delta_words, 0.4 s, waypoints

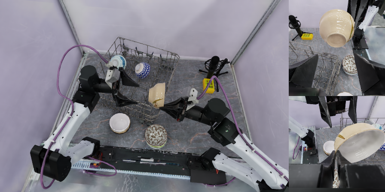R 82 597 301, -94 1 35, 35 1 94, 5. L -30 596 369, 100 0 -8, -8 -1 -100, 84. Camera 940, 1 86 51, 100 -1 0

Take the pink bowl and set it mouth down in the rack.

R down 1 tipaway 0 close 5 L right 49 down 1 near 4 tipnear 1 cw 2 tipright 2 open 1
